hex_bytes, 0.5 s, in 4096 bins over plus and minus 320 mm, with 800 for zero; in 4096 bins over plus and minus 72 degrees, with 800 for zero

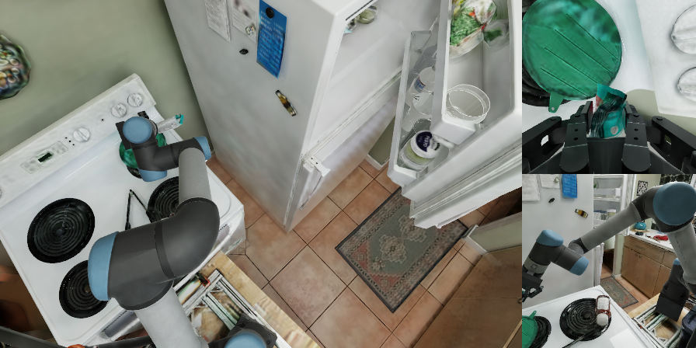R -416 947 592, -22 83 51, -29 -56 78, 32. Camera 1099, 0 92 40, 100 0 0

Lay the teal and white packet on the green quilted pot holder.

A817539918E693B792FFF
